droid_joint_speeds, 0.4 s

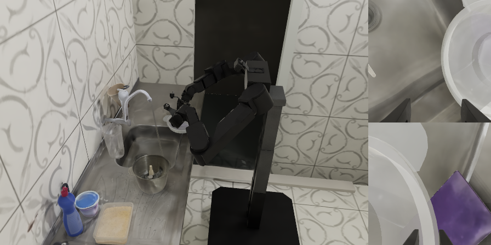R joints -47 48 69 -108 -85 -32 42, 437 -152 107, 38 44 -81, 33 -88 -33, 14. L joints 58 -42 -73 118 86 40 -48, 419 80 193, 35 -51 -78, -49 -81 31, 36. Camera 161 1562 1226, 11 -82 -56, -99 -14 0

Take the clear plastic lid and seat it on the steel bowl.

[-0.01, -0.04, 0.02, 0.00, 0.03, -0.01, 0.01, 1.00, -0.02, 0.06, 0.02, -0.01, 0.01, 0.06, 0.01, 0.62]
